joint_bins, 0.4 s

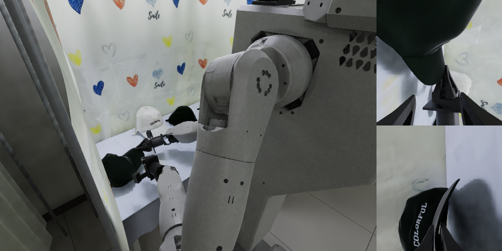R joints -30 -1 51 40 -94 -33 24, 621 222 85, 31 93 -17, -3 -17 -98, 8. L joints -22 31 -21 -105 119 -30 2, 466 252 117, 95 9 -30, 30 1 95, 48. Torso joints -186. Base. Camera -228 519 826, 65 -51 -56, -61 -79 0

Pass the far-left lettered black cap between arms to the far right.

128 114 141 140 128 132 172 0 128 128 128 128 128 128 128 140 128 128 128 128
